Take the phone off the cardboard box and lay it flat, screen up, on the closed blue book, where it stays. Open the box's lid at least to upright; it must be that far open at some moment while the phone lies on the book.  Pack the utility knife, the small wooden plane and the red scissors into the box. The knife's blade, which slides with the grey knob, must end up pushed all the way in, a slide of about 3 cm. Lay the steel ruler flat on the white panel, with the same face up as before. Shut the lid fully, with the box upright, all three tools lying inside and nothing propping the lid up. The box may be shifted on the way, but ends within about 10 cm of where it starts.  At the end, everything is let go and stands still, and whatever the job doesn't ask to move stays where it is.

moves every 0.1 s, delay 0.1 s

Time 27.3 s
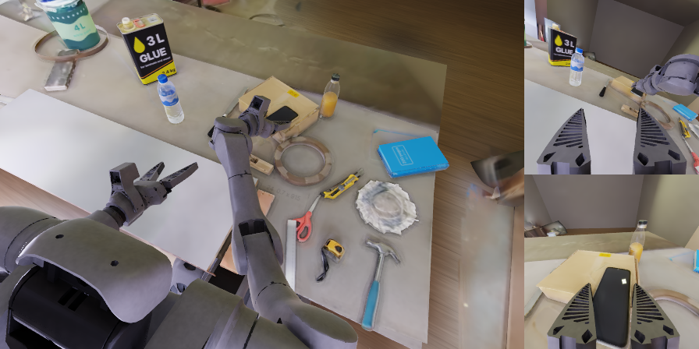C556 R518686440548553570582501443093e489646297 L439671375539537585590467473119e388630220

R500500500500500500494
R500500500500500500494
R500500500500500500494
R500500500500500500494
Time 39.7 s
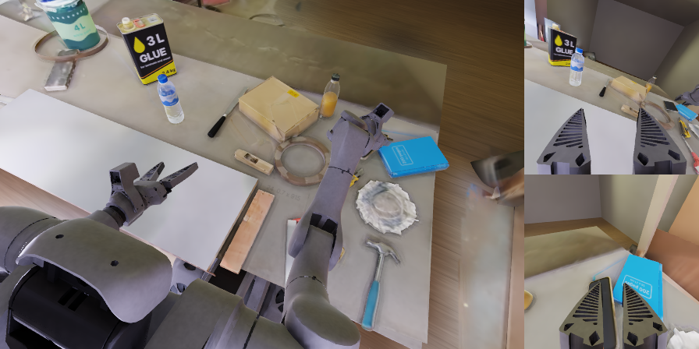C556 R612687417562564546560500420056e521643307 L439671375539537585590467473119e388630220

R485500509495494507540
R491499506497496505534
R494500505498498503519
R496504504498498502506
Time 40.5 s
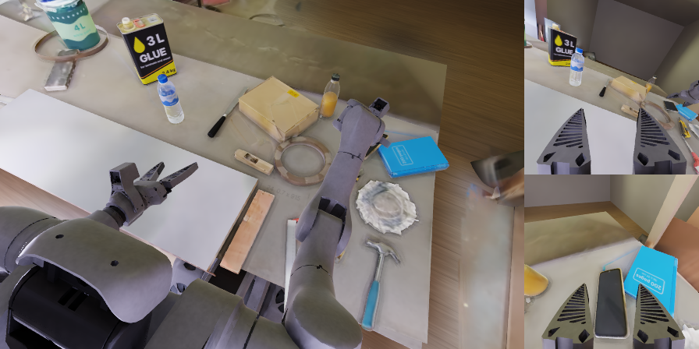C556 R606690421551573545567500425113e524636312 L439671375539537585590467473119e388630220

R497502502499499502500
R497502502
hold
hold
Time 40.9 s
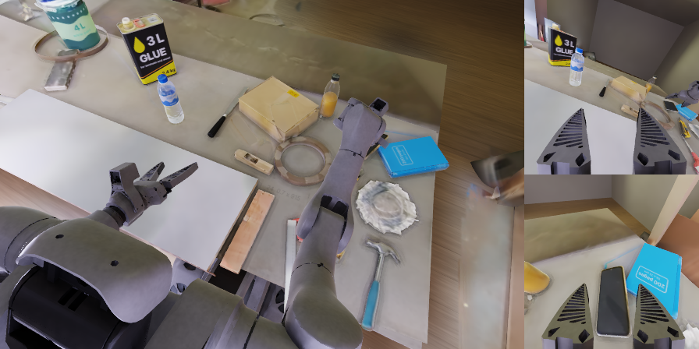C556 R605692422549575545567500426113e525634313 L439671375539537585590467473119e388630220

R500498501
R500498501
hold
hold
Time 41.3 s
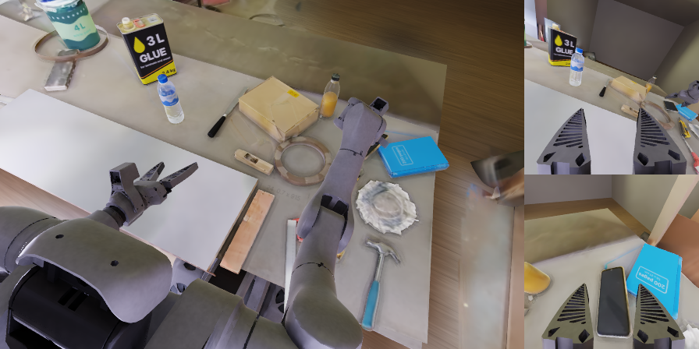C556 R605691422549575545567500426113e525634313 L439671375539537585590467473119e388630220

hold
R499501502496499493495
R498502503492498487495
R497501505491499485491
R498500505491499484491
R498502505492499485491
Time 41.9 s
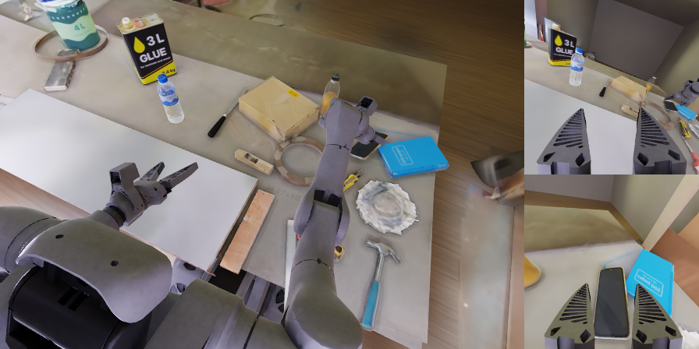C556 R604693423561570538567480429102e522631315 L439671375539537585590467473119e388630220

R499504504493499487491
R499501503496500492491
R500500502499500497494
R501500501
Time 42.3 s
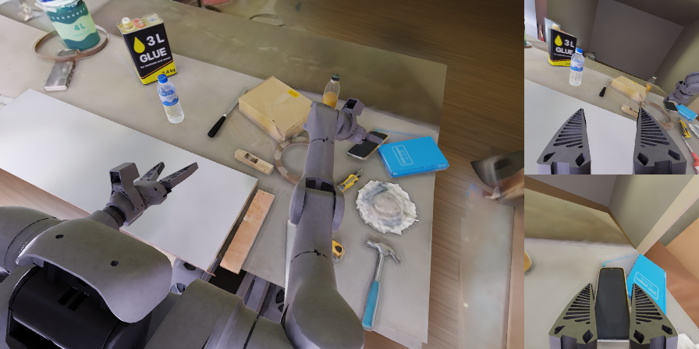C556 R603695423570564533564465432088e519626318 L439671375539537585590467473119e388630220

R502502500
R502504499
R502505498
R502506498
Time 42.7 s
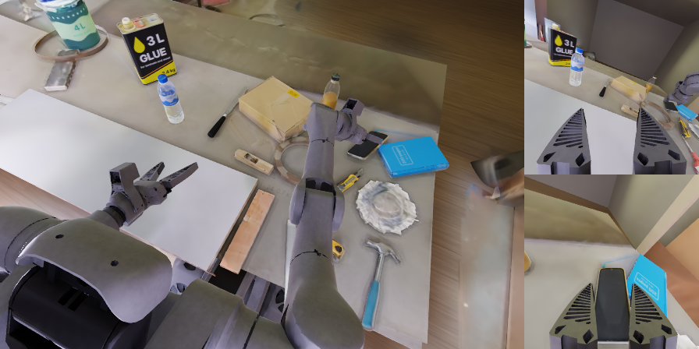C556 R604696424570564533564465432087e519627318 L439671375539537585590467473119e388630220

R502503499
hold
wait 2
R501502499
R502505499
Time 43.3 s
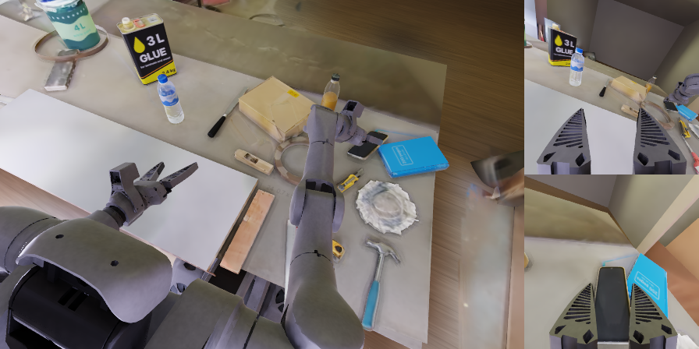C556 R604697423570563533564465432087e519627317 L439671375539537585590467473119e388630220

R502505499
R502504498
R501503499
R501503499
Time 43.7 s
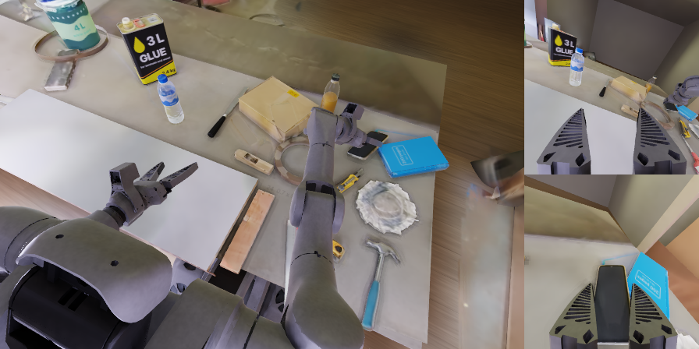C556 R604699423570563533564465432087e519628317 L439671375539537585590467473119e388630220

R501503499
R501503499
R501502499
R501503499
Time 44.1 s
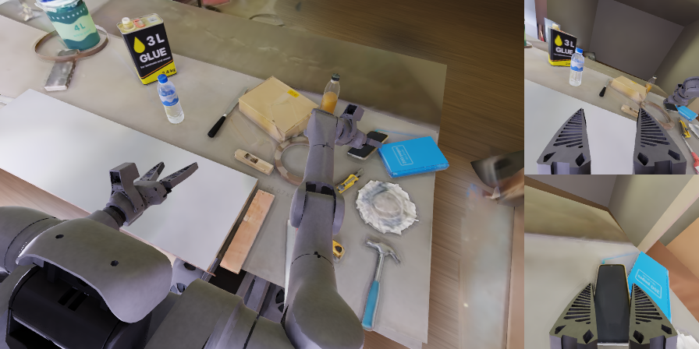C556 R605700422570563533564465432087e519628317 L439671375539537585590467473119e388630220

R500500500
hold
hold
R499499499
R499498499
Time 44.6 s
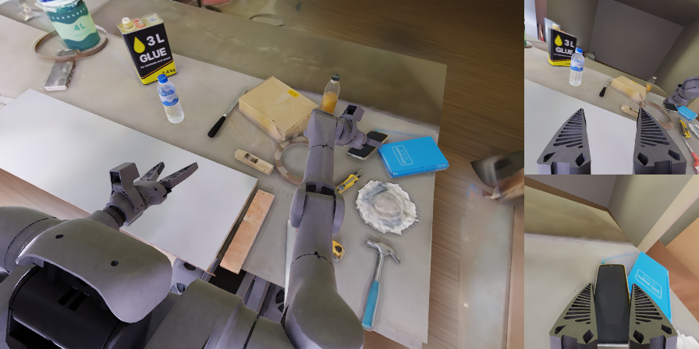C556 R605700422570563533564465432087e519629317 L439671375539537585590467473119e388630220

R499499499
hold
R499500499500500500495
R499500499500500500495
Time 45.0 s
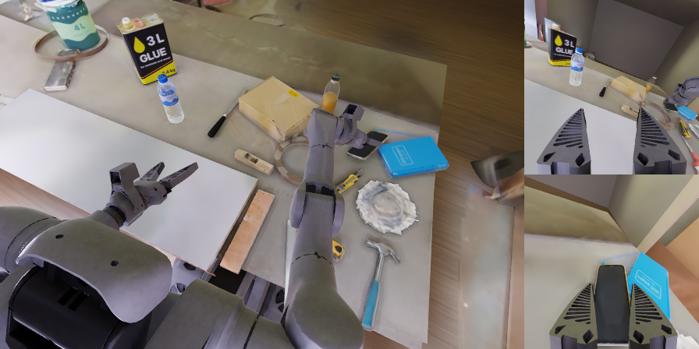C556 R605699422570563533564465432085e519629317 L439671375539537585590467473119e388630220

R499501499500500500490
R500500499500500500490
R500500500500500500490
R500500500500500500490
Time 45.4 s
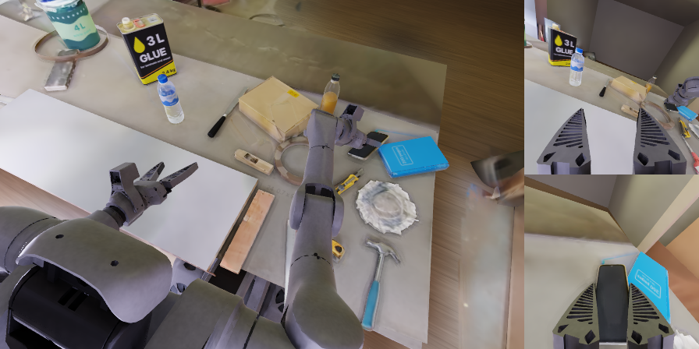C556 R605699422570563533564465432075e519630316 L439671375539537585590467473119e388630220

R500500500500500500495
R500500500500500500495
R500494500500500500495
R500488500501500501505
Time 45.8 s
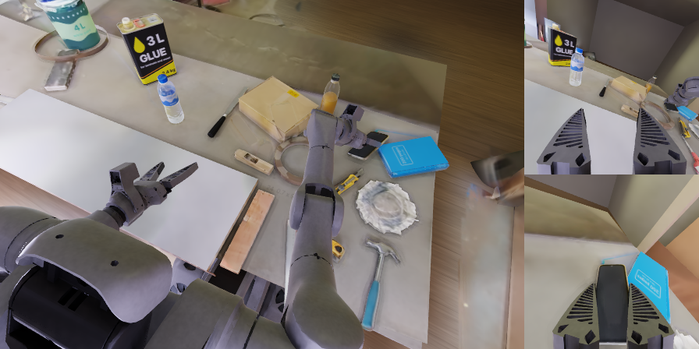C556 R605699422570563533564465432074e519630316 L439671375539537585590467473119e388630220

R500487500506501505505
R501489500510502509500
R501492499512501510500
R501493499512501510500
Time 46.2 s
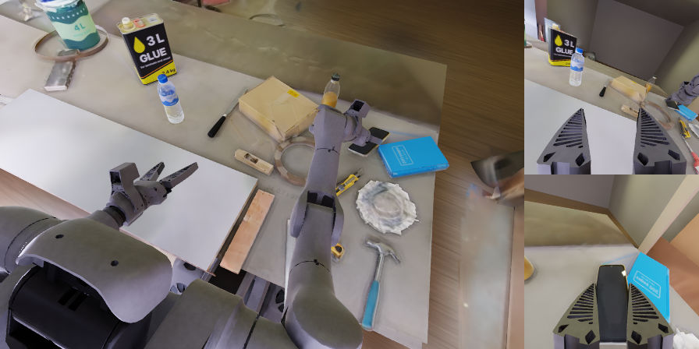C556 R604694423565566539566478428073e520635313 L439671375539537585590467473119e388630220

R501494498512501511500
R500493500512501511500
R501496499507501506500
hold
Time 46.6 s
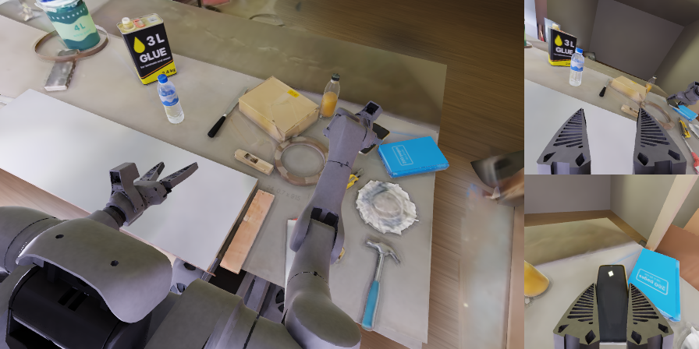C556 R604691422556567548566499425073e521641309 L439671375539537585590467473119e388630220

hold
hold
hold
hold
hold
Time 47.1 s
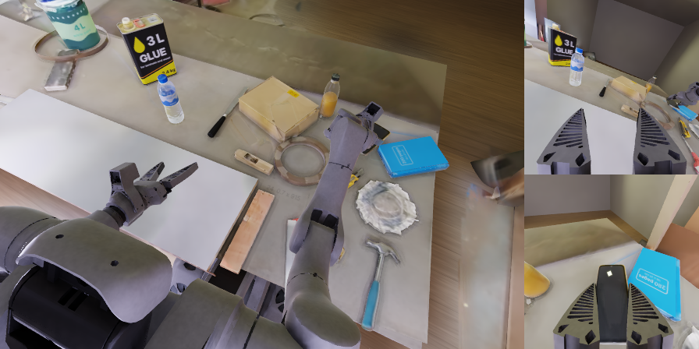C556 R604691422555567549566500425073e521642308 L439671375539537585590467473119e388630220

R515499495500502500500
R529499489500504500500
R522497492501503499500
R522496494501503499500
R530498490501504499500
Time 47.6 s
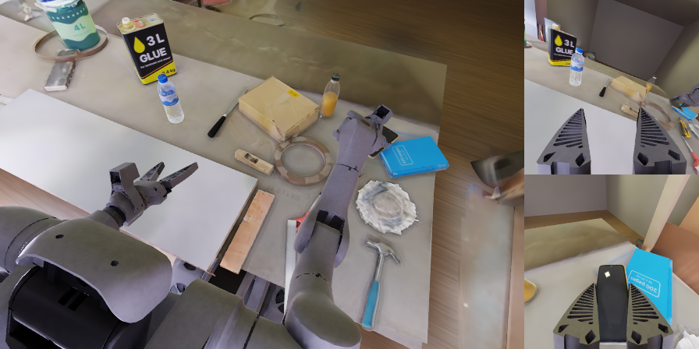C556 R612692419557567547563501423072e524642308 L439671375539537585590467473119e388630220

R523497493501503499500
R524495493501503499500
R531496491501504499500
R524495493500503499500
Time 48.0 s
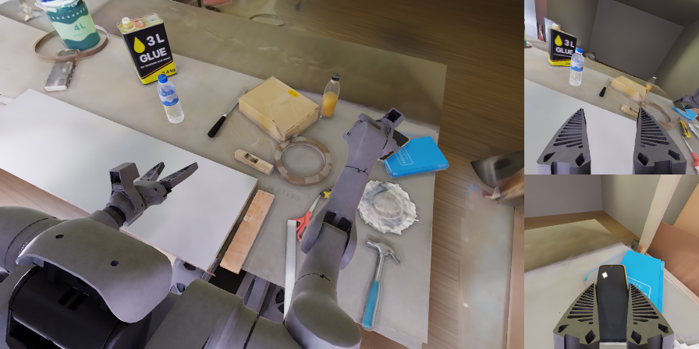C556 R622692415559567545560501420072e528641308 L439671375539537585590467473119e388630220

R524495493500503499500
R529496491501504499500
R524496492501504499500
R521495494501503499500
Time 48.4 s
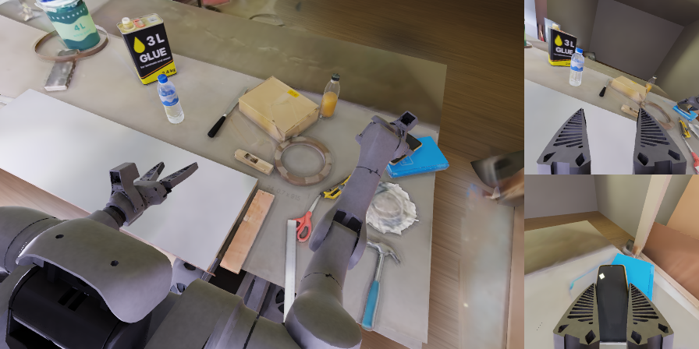C556 R631692411561567542556501417072e533640308 L439671375539537585590467473119e388630220

R521495494
R521495494500503499500
R518496495500503499500e504492504
R512495498
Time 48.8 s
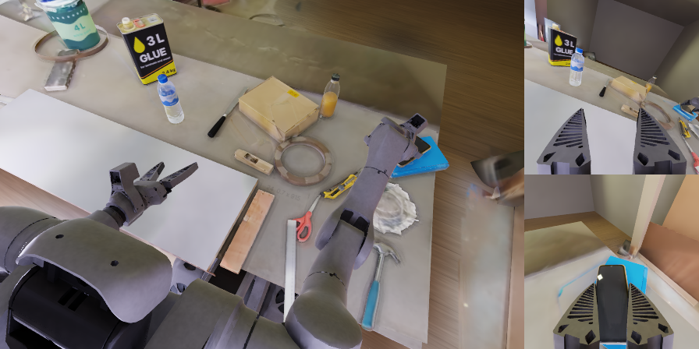C556 R638693408563567540554501416072e535638308 L439671375539537585590467473119e388630220

R504499501
R503502502
R505504500
R506504499
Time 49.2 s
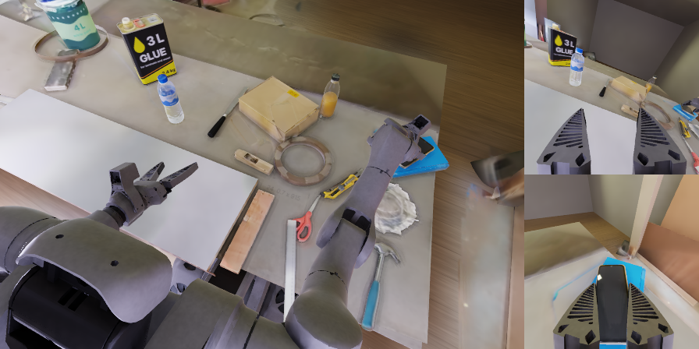C556 R640694408563567540553501415072e536637308 L439671375539537585590467473119e388630220

R504500499
R502501500
R502502500
R502504500
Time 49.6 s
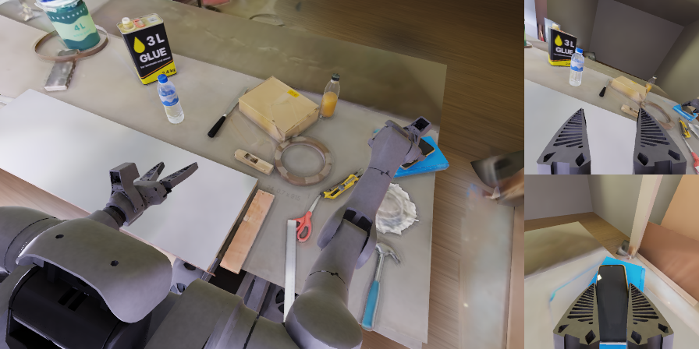C556 R641695408563567540553501415072e537637308 L439671375539537585590467473119e388630220

R502503500
R501502500
R501501500500501499530
R501501499500501499530
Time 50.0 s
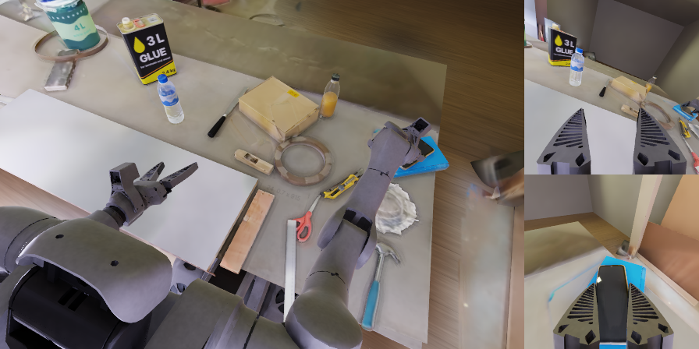C556 R641696408563566540553501415079e537637308 L439671375539537585590467473119e388630220

R500501499499500499516
hold
hold
hold
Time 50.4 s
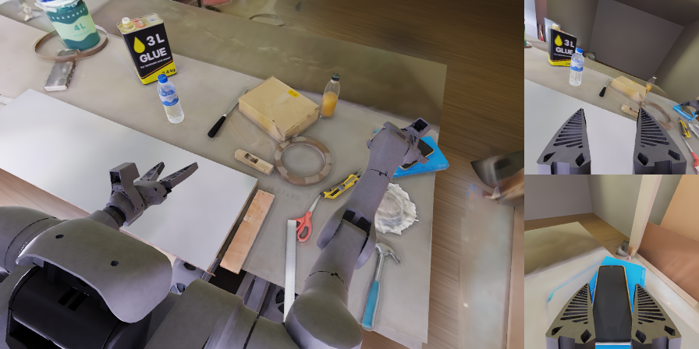C556 R642696408564566540553501415101e536638308 L439671375539537585590467473119e388630220

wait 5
R497482502501500501500
R494465504502499502500
R481470512505497504500
R471484517507496506500
R466495517507495508500
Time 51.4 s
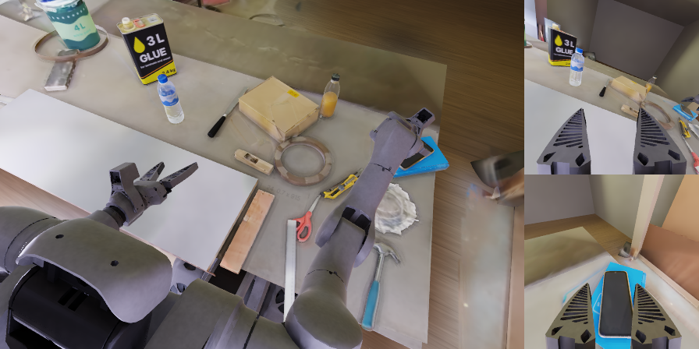C556 R637686410561566544554506416101e535637309 L439671375539537585590467473119e388630220

R478499510504497505500
R477500511505496505495
R470499515507495507495
R466499517508495508490
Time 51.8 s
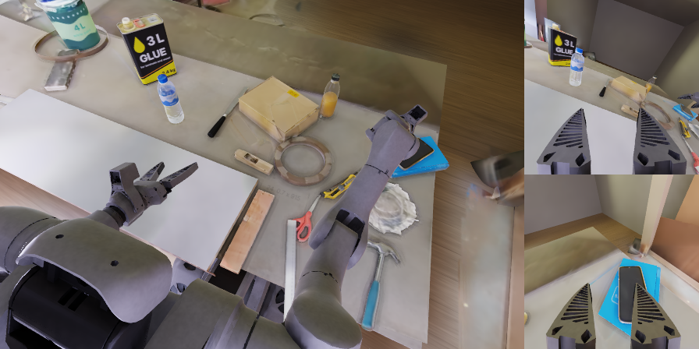C556 R627684416553567552558517420097e532639308 L439671375539537585590467473119e388630220

R465501519508494508490
R465503519508494509490
R468504517508494508490
R467504518508494508490
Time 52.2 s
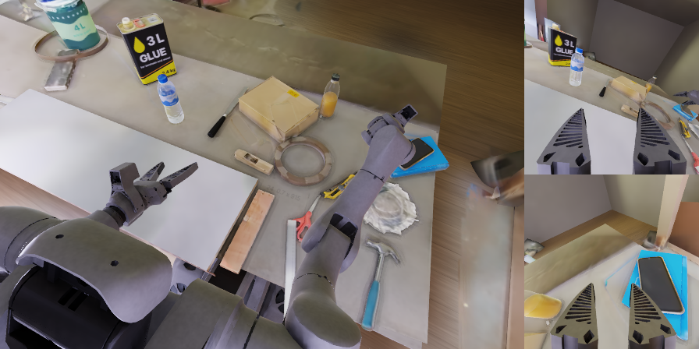C556 R614684423541565564561532428080e529641307 L439671375539537585590467473119e388630220

R468505518508495509490
R470503518508495508490
R470503518508495508490
R469504518508495509490
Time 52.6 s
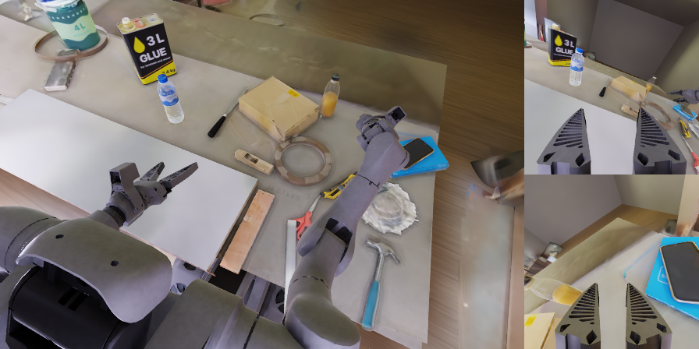C556 R601685431528562573562546437063e527643306 L439671375539537585590467473119e388630220

R470504517508495508490e500507493
R470504517508495508490e501508493
R472506516508495508490
R473505516507495508490
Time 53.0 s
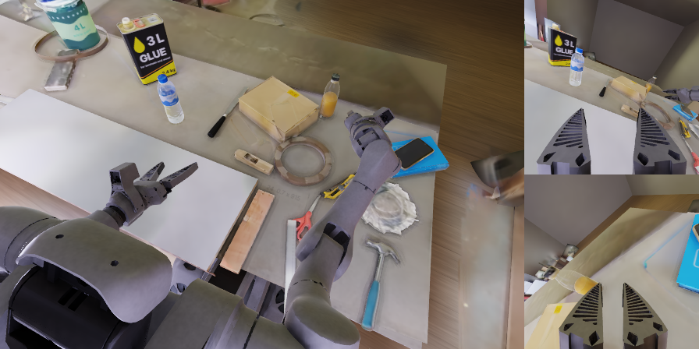C556 R588686439515555582561560448046e526646304 L439671375539537585590467473119e388630220

R472505517507495508490
R471503518508495508490
R472502517508495507495
R474503517507496507500
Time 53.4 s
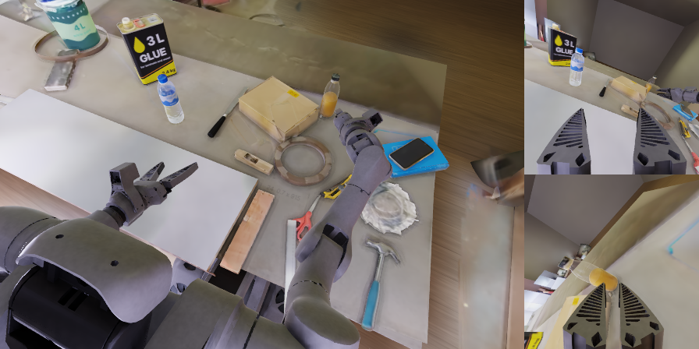C556 R576687446503547588557572460030e526646304 L439671375539537585590467473119e388630220

R477503516506497506500
R480499515505497505500
R487497510504498503500
R492496510
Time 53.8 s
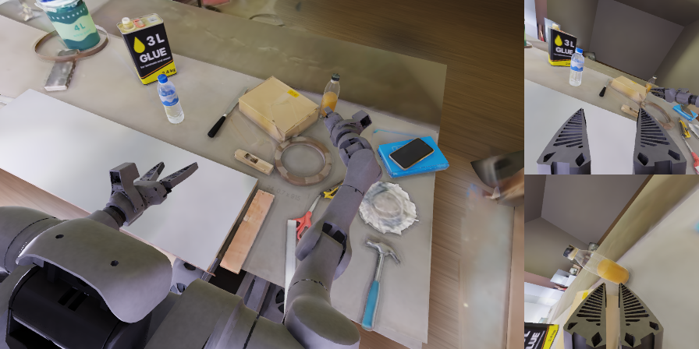C556 R567689451495541591553578468030e526645305 L439671375539537585590467473119e388630220

R492497511
R492497511
R495496508
R496496507
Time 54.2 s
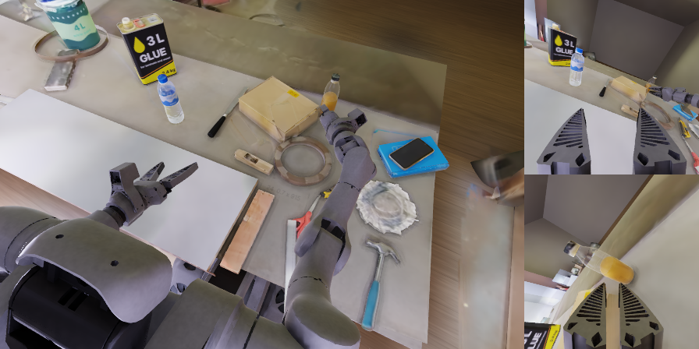C556 R564690455495540591553579468030e525643306 L439671375539537585590467473119e388630220

R496496507
R495497507
R496496506
R496496506
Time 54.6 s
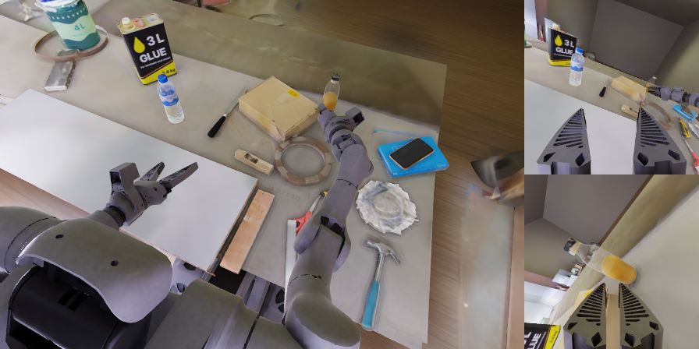C556 R563690457495540591553579468030e525642308 L439671375539537585590467473119e388630220

R496496506
R497497505
R499496503e504500499
R500496502e504501498
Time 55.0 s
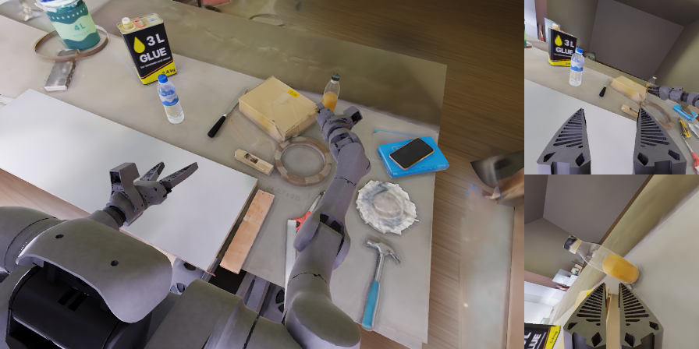C556 R561690458495540592553579469030e525641308 L439671375539537585590467473119e388630220

R506499500
R503500500
R501498500
R501498501
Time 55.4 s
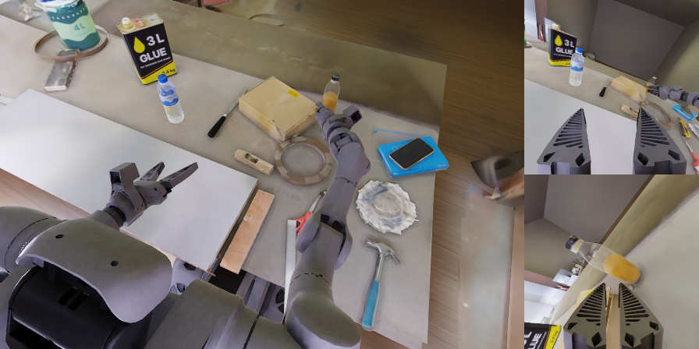C556 R561689458495540592553579469030e525642308 L439671375539537585590467473119e388630220

R501499500
hold
hold
hold
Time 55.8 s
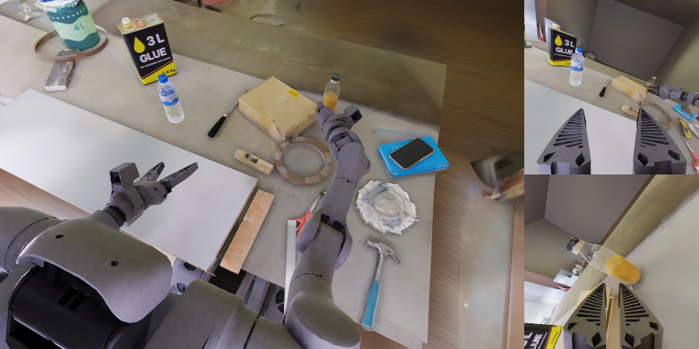C556 R561689459495539592553579469030e525641308 L439671375539537585590467473119e388630220

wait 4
R497501504
R495501509
R492497507501497500500
R490495502501495500500
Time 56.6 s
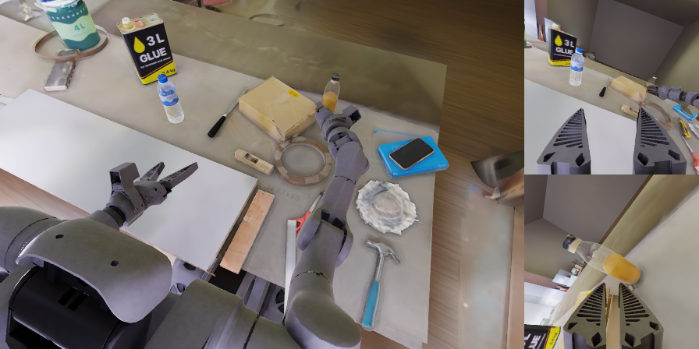C556 R560690460494539592552579469030e526640309 L439671375539537585590467473119e388630220

R493498498500495500500
R492498497500495500500
R495498502
R498498507500500500500
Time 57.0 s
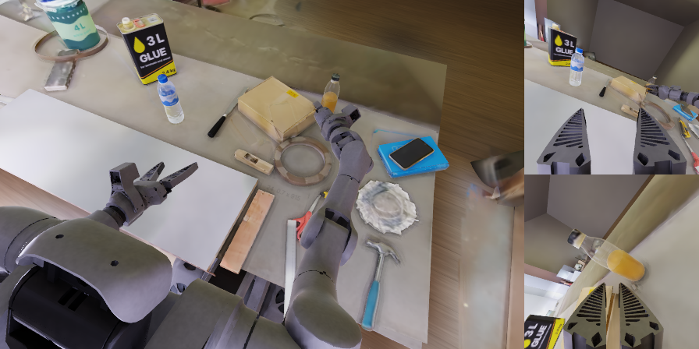C556 R558690459489539591554580472030e528639310 L439671375539537585590467473119e388630220

R500497511
R499496512
R497495508
R496495504501498499500
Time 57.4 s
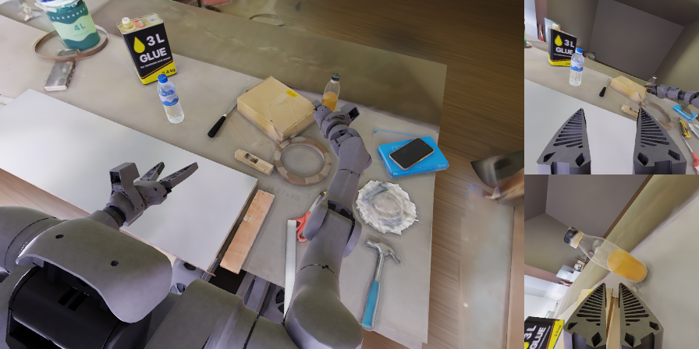C556 R558690462489540591553580471030e529634312 L439671375539537585590467473119e388630220

R493497501501496499500
R493497499500495499500
R492498497500495499500
R493498497500496500500
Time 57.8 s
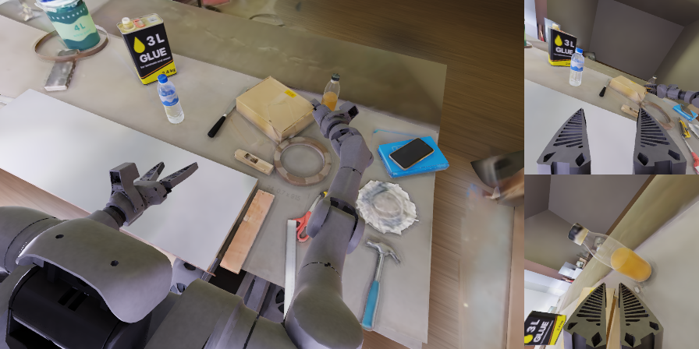C556 R555690462485539591555580475030e530633313 L439671375539537585590467473119e388630220

R495499498
R496499499500498500500
R497496500
R498493500
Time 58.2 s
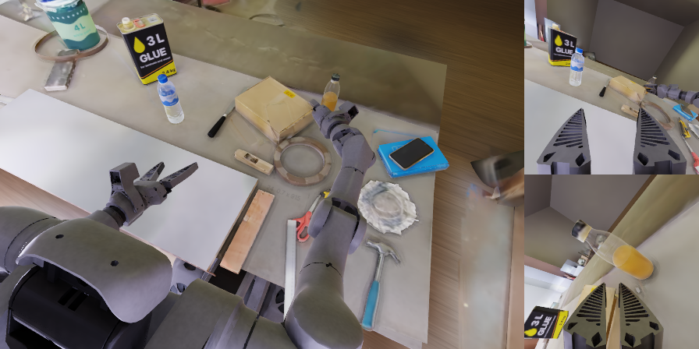C556 R554689461483539590556580476030e531633313 L439671375539537585590467473119e388630220

R498490501
R498491500
R496491499
R496489499
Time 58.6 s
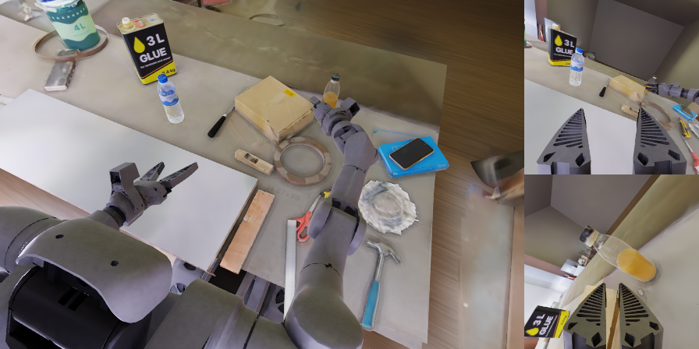C556 R554685461483539590556579476030e531633312 L439671375539537585590467473119e388630220

R495488499
R494487499
R494486499
R494486499
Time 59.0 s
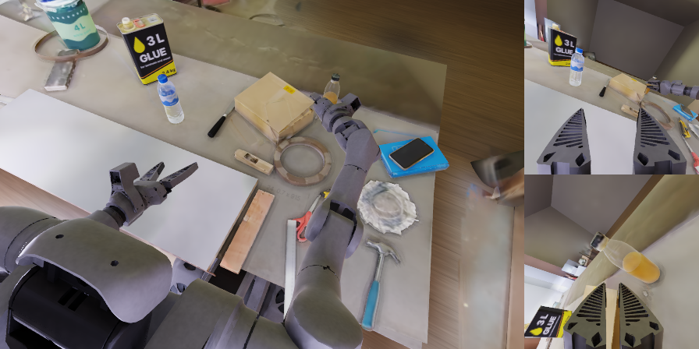C556 R554680461483539590556579476030e530635312 L439671375539537585590467473119e388630220

R494486499
R494487499
R495492500
R496497500
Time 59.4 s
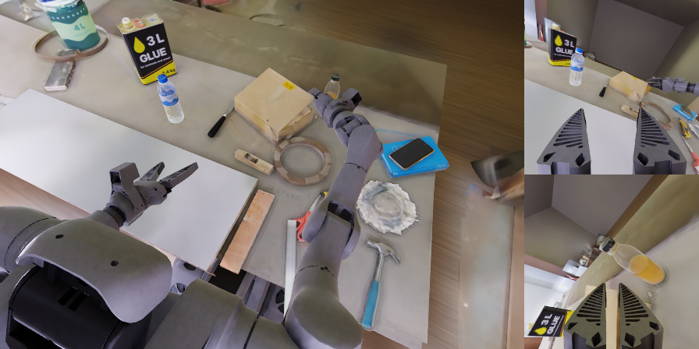C556 R553675461483539590556579476030e529636312 L439671375539537585590467473119e388630220

R497500500
R497500500
R497500500
R497500500
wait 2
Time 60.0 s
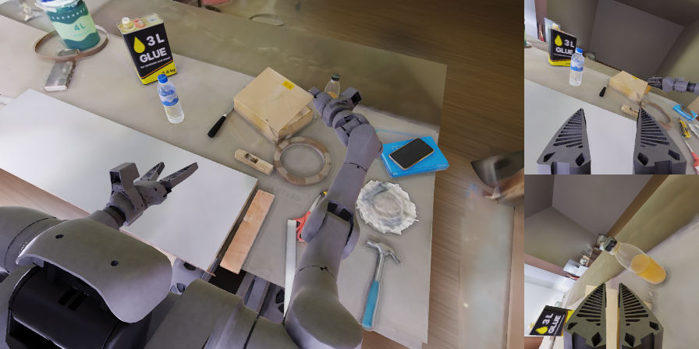C556 R552675461482539590556579477030e528636312 L439671375539537585590467473119e388630220

hold
hold
R501506500500500500512
R501511500500500500512
R501513501501500502506
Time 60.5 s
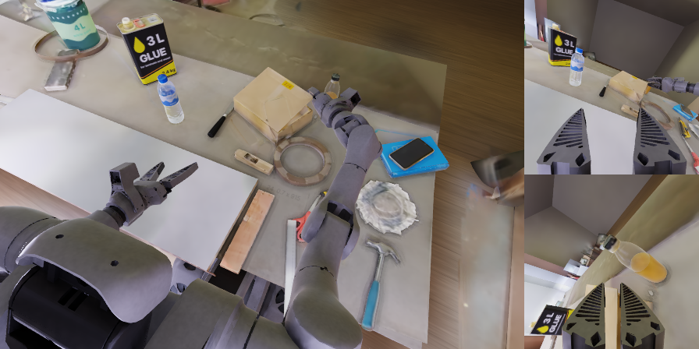C556 R551675461482539590556580477035e528636312 L439671375539537585590467473119e388630220

R499513501502501505500
R495508502504502509500
R490503503506502514500
R489504502505501513500
